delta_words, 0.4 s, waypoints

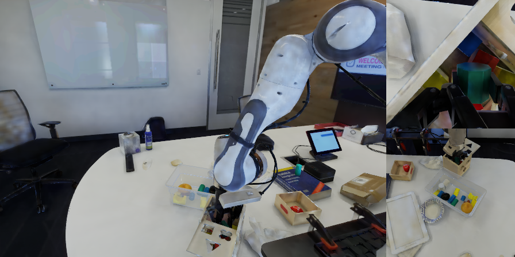R 129 590 558, 4 98 -17, -95 -2 -32, 40. Camera 669, 1 34 94, 100 -2 0

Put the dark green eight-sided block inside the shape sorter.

R left 2 away 1 tipleft 1 close 39
